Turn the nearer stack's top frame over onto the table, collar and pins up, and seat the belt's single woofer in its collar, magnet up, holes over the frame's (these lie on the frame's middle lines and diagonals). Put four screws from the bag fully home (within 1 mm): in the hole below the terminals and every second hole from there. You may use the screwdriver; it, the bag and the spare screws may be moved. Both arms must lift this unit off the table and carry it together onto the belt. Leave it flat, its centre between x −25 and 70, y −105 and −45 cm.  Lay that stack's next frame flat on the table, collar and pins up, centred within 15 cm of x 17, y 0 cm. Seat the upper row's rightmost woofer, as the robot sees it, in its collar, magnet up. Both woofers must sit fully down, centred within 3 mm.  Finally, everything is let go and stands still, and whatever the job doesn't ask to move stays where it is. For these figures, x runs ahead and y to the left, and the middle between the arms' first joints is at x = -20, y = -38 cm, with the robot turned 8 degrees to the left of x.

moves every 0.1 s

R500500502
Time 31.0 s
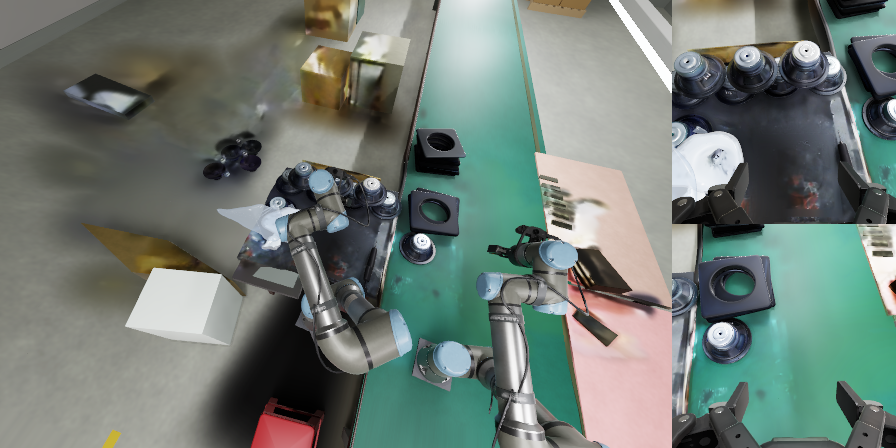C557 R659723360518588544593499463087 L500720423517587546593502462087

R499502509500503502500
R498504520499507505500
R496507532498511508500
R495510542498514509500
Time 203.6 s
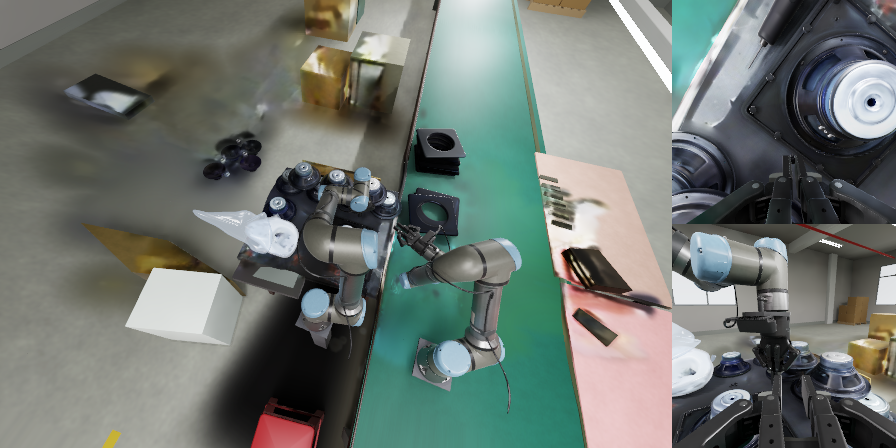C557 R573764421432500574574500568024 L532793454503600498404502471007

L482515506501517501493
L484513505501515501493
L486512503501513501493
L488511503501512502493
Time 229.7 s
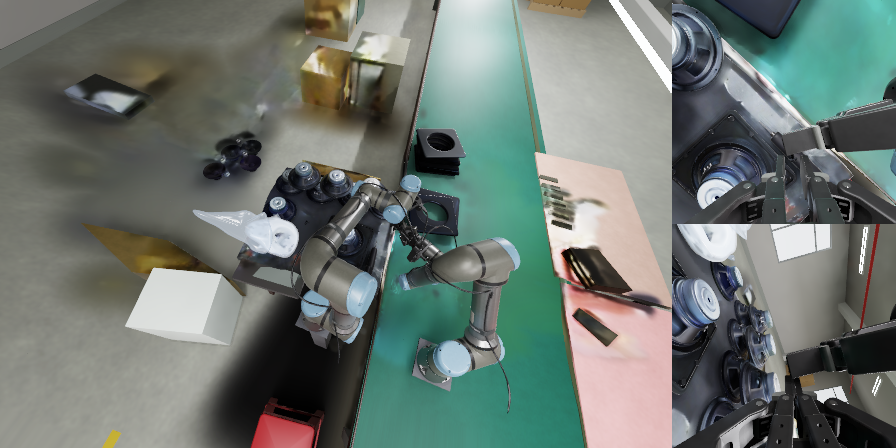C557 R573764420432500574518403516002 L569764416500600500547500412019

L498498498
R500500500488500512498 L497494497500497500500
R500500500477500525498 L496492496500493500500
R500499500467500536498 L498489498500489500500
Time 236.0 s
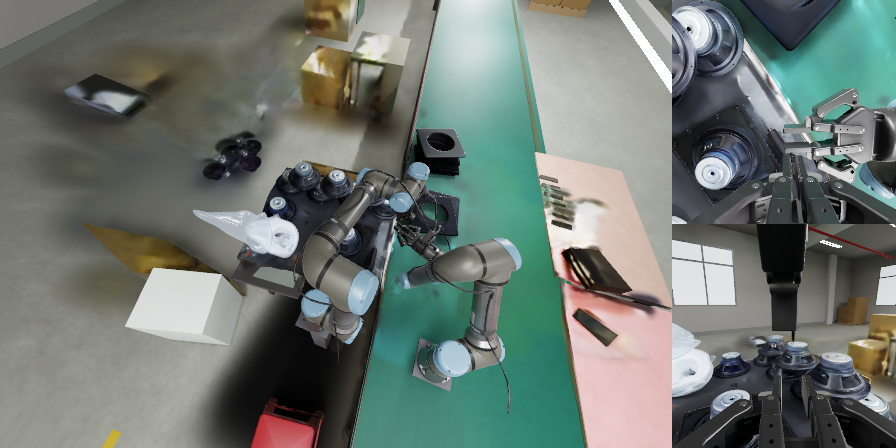C557 R573764421432500574574500568024 L572751419500600500564500423007

L467524529500509499493
L460527532500511499493
L455531533500512499493
L449533532500513500493
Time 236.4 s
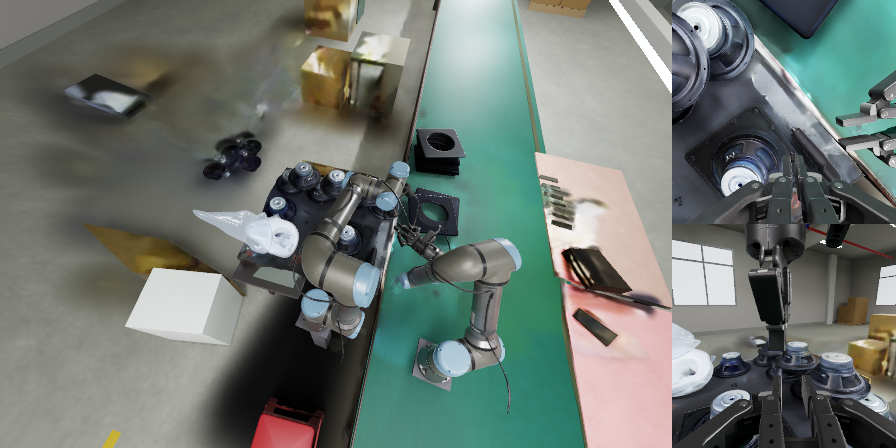C557 R573764421432500574574500568024 L558761430501600500552499415007

L445535531500513500493
L440536528500514500493
L437537525500514500493
L435538520500515500493
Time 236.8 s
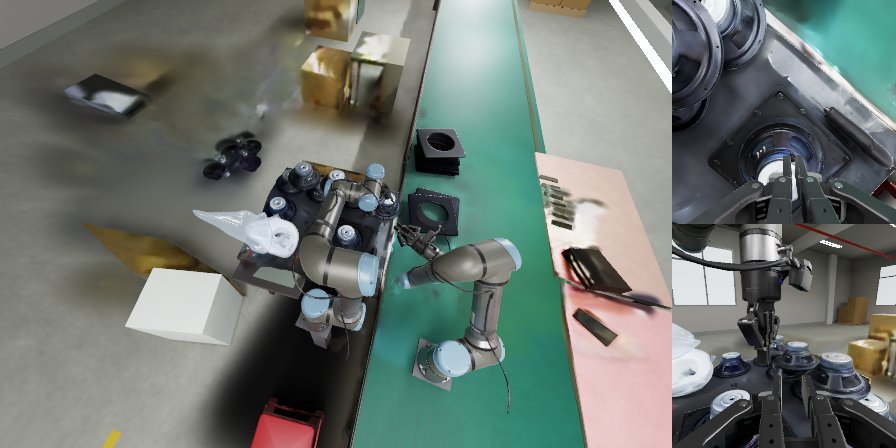C557 R573764421432500574574500568024 L536774440501600500537499407007

L435536516500515500493
L436535511500515500493
L438534507500514500493
L441532503501513501493
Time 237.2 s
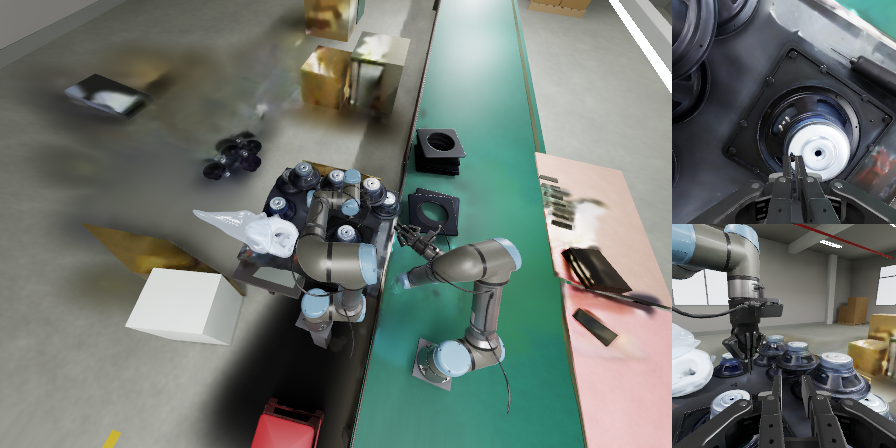C557 R573764421432500574574500568024 L514787444501600500519499402007

L445530499501512501493
L450526496500512501493
L456523494500511500493
L463520494500509500493
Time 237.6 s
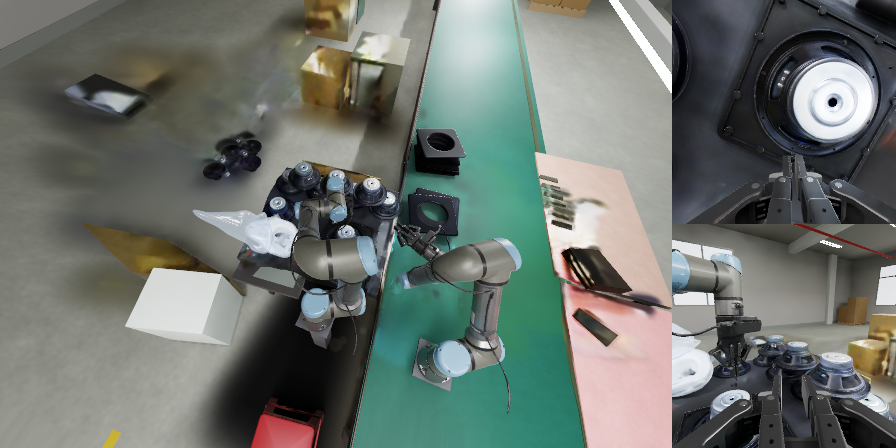C557 R573764421432500574574500568024 L496796443500600500505500400007

L470517494500507500493
L478512495500505500493
L486508496500503500493
L494504498
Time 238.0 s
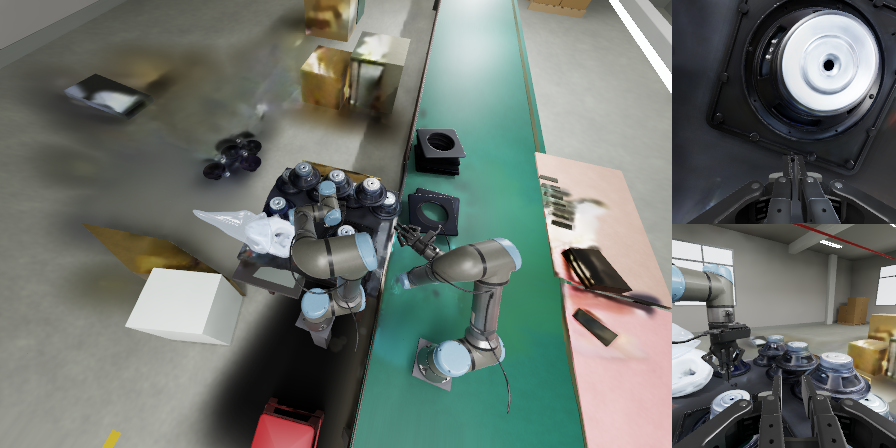C557 R573764421432500574574500568024 L489800442500600500499500400007

hold
hold
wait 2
L500510500
L500533501
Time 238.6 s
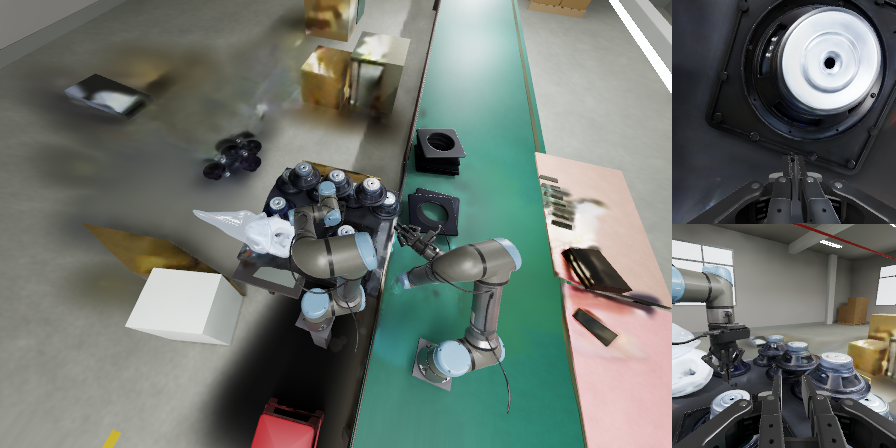C557 R573764421432500574574500568024 L489802442500600501499501400007

L501553499
L502551498
L501527498
L501508499
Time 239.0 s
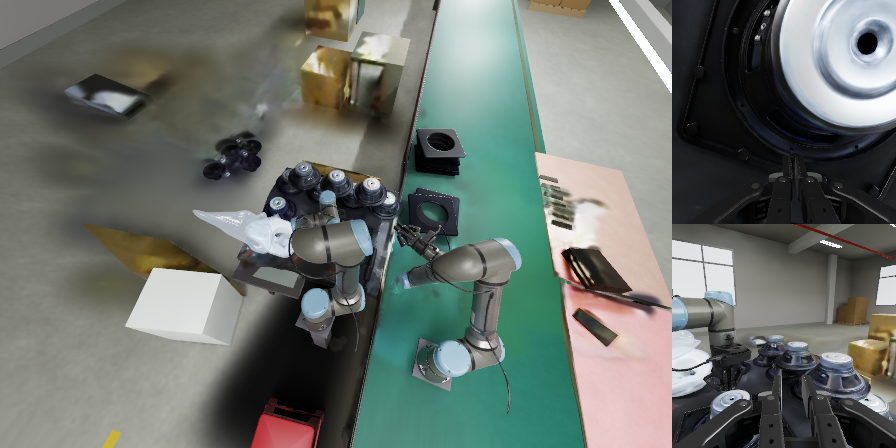C557 R573764421432500574574500568024 L489816442500600500499500400007

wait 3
L500502500
L500503500
L500503500
L500503499
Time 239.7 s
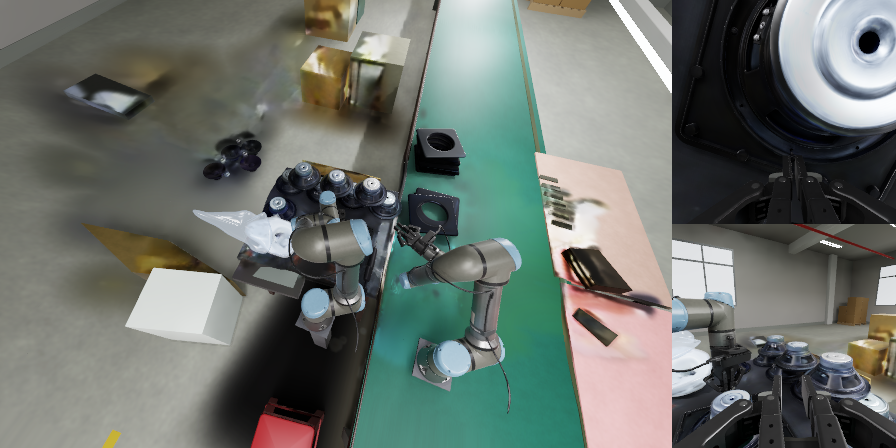C557 R573764421432500574574500568024 L489817442500600500499500400007

L500503499
L500504499
L500504500
L500504500
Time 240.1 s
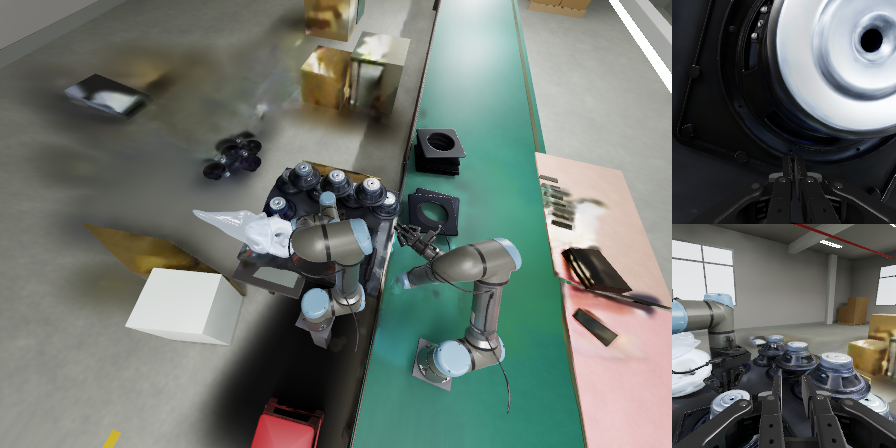C557 R573764421432500574574500568024 L489818441500600500499500400007

L500503500
L500503500
L500503500
L500504500
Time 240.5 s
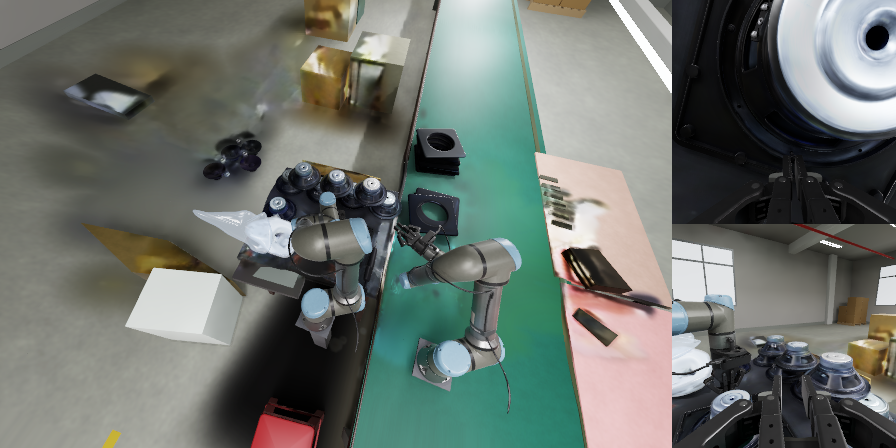C557 R573764421432500574574500568024 L489819441500600500499500400007

L500503500
hold
hold
hold
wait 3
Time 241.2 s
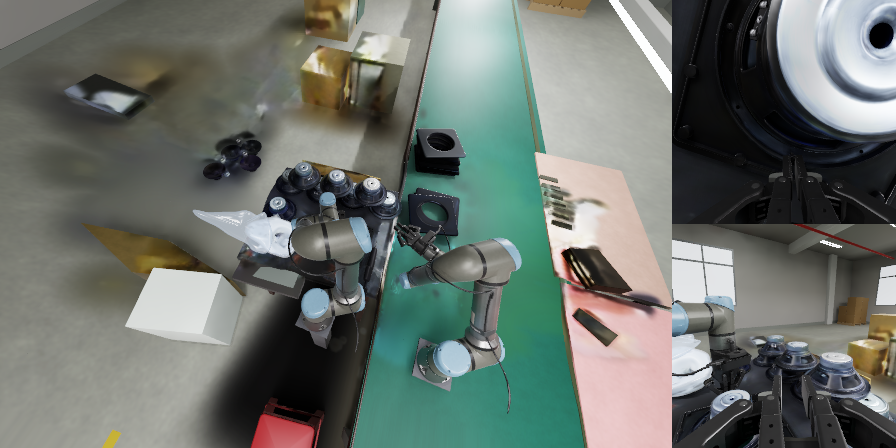C557 R573764421432500574574500568024 L489819441500600500499500400007

L500500500500501500514
hold
hold
L500500500500499500495
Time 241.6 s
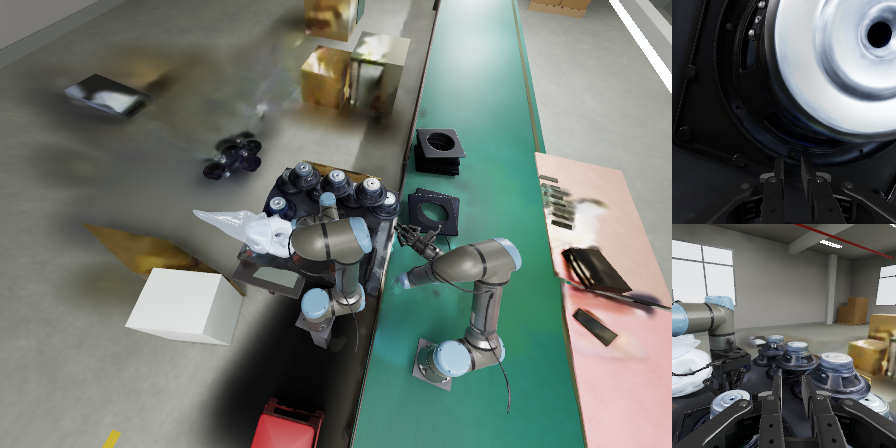C557 R573764421432500574574500568024 L489819441500600500498500400021

L500500500500501505490
L500500500500504510491
L500500501500506514500
L500499502501506514500
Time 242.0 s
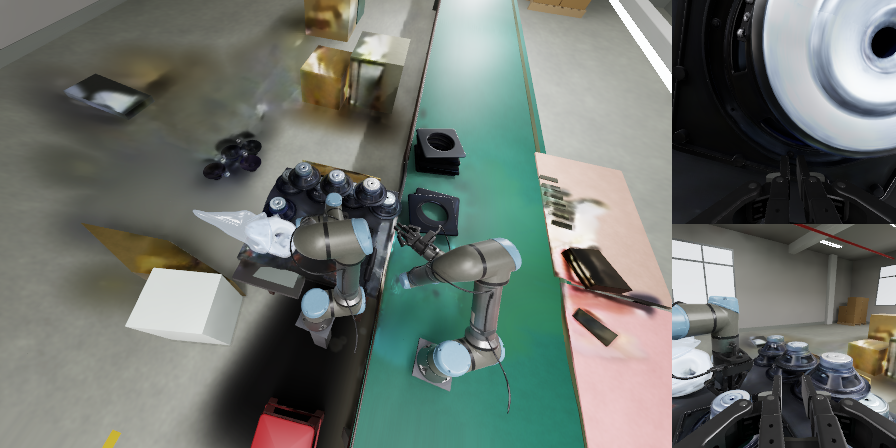C557 R573764421432500574574500568024 L489819441491600500494500400011

L500500502501504509500
L500500501501502504500
L500501499500500500488
L500500499500500500488
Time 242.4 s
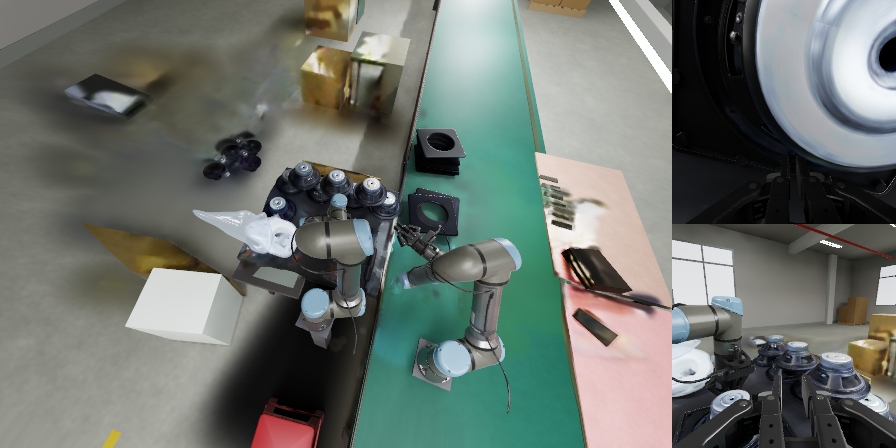C557 R573764421432500574574500568024 L489819442483598502491500400006

L500500500500500500489
hold
hold
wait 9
L500500500500500500514
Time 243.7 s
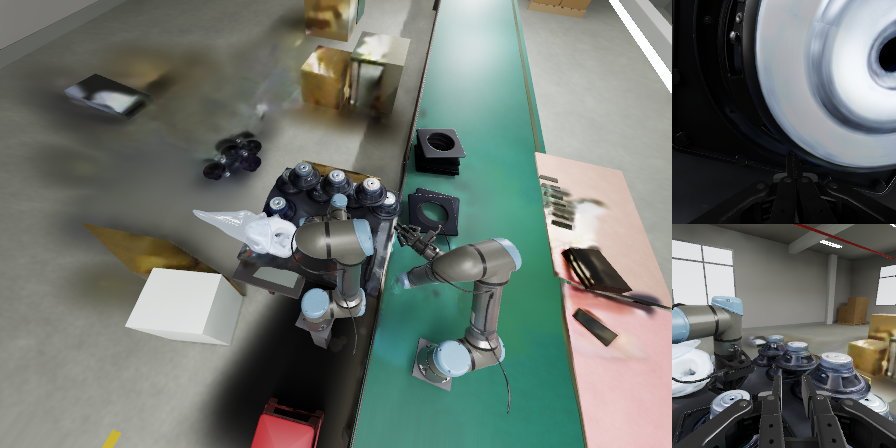C557 R573764421432500574574500568024 L489819442483598502491500400000

L500500500500500500511
L500501500500501500511
L500502500500502500500
L500502500
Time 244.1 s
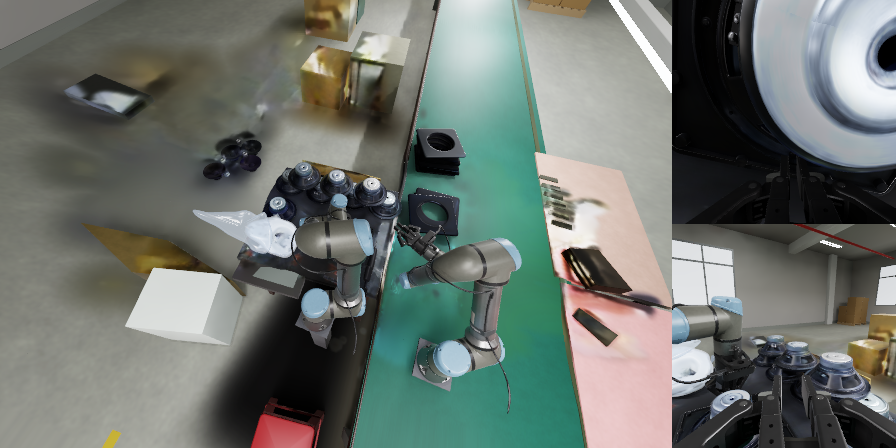C557 R573764421432500574574500568024 L489820442483598502490500401011

hold
L500501500
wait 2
L500501500500500500493
L500501500500500500493
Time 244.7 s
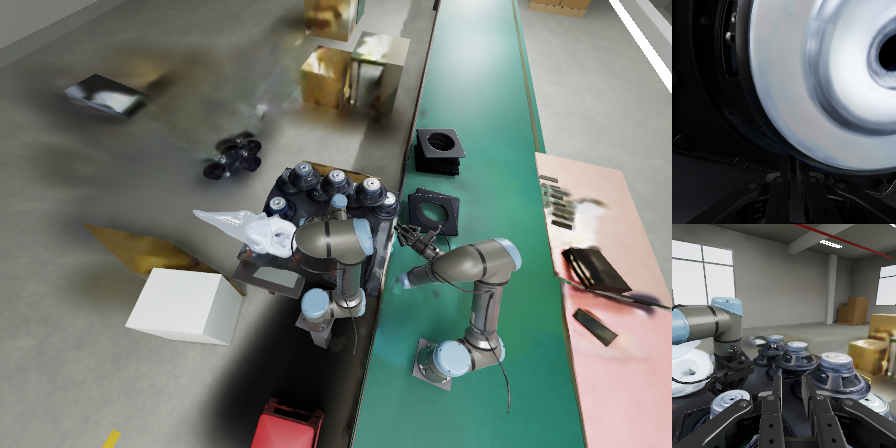C557 R573764421432500574574500568024 L489820442483598502489500401008

L500500500500500500493
hold
hold
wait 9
R500500500500500500508 L500500500500500500514
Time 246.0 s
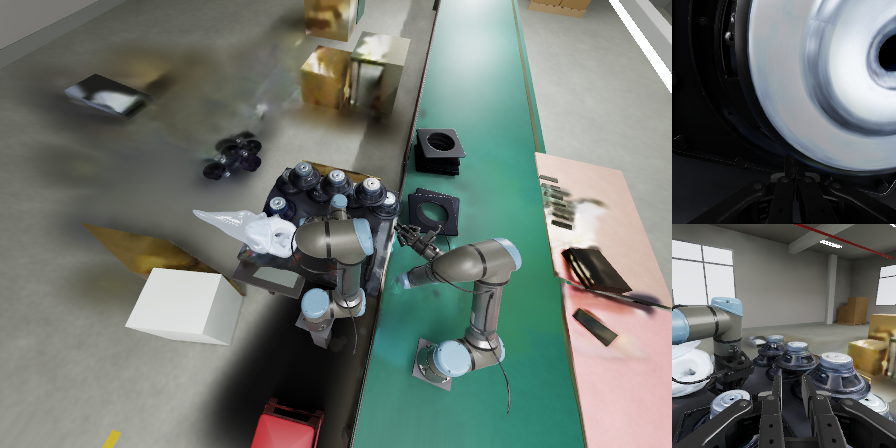C557 R573764421432500574574500568024 L489820442483598502489500401004

R500500500500500500508 L500500500500500500507
R500500500500500500508 L500500500500500500506
L500500500500500500495
L500494500
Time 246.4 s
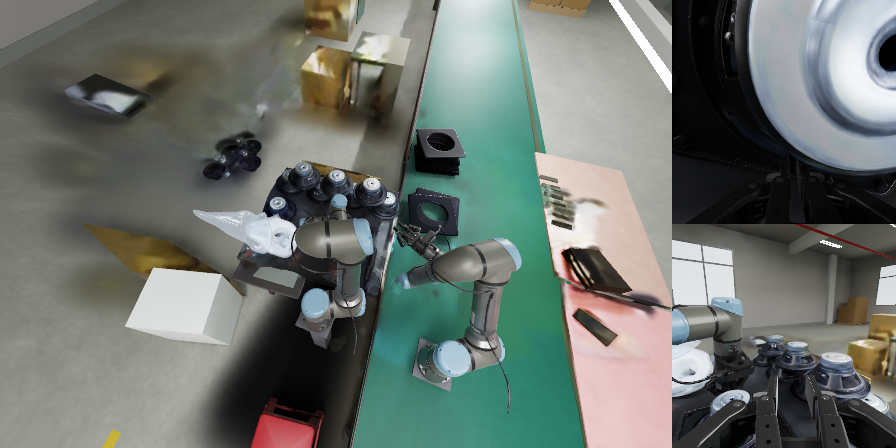C557 R573764421432500574574500568032 L489820442483598502489500401011

L500488500
L500483500499500496500
L501484500499500493500
L500485501499500491500
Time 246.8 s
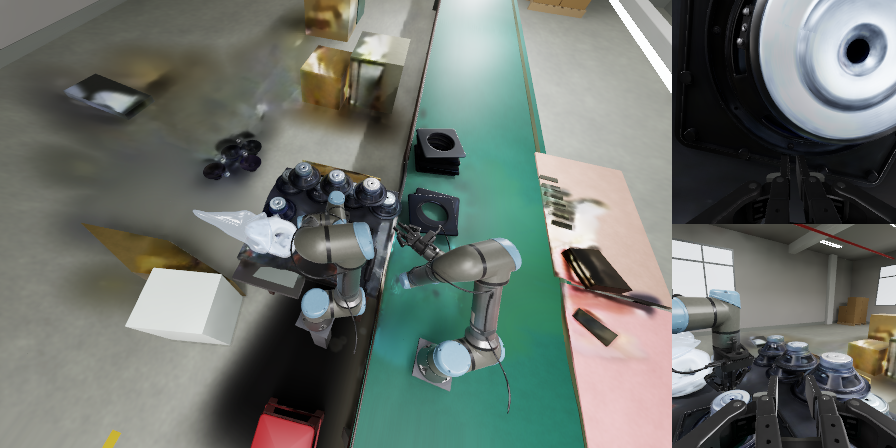C557 R573764421432500574574500568032 L489815442487599501490500401011

L501485501499500491500
L500484501499500490500
L501485500499500491500
L500484500500500495521
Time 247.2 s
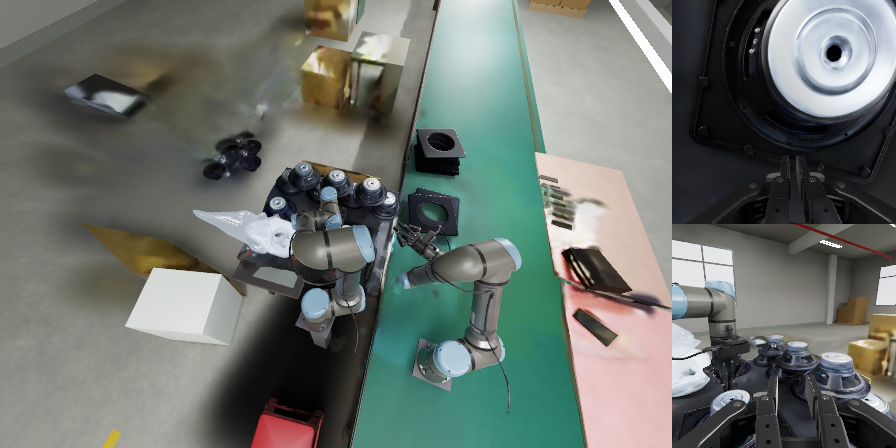C557 R573764421432500574574500568032 L489810442499600500490500401011

L500484500500500498521
L500484500500500500520
L500486500500500500508
L500487501
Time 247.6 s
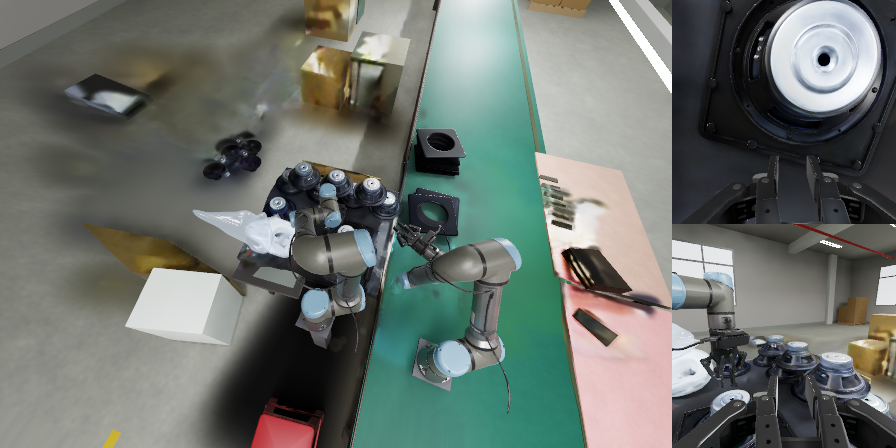C557 R573764421432500574574500568032 L489804442500600500490500401032

L500488501
L500491501
L500492500
L500492500
